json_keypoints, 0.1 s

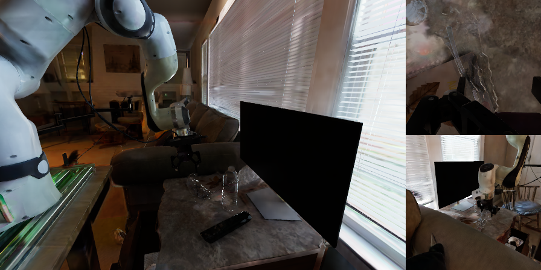R 477 225 112, 9 -32 -94, -99 4 -11, 80. Camera 359 -484 509, 25 93 -27, 97 -26 1
{"arm": {"points": [465.4, 263.6, 225.4, 526.3, 222.7, 118.1, 427.0, 226.7, 106.8]}}

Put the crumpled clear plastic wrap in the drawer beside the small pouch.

{"arm": {"points": [482.9, 282.6, 217.5, 540.0, 244.3, 107.2, 440.4, 237.1, 103.4]}}
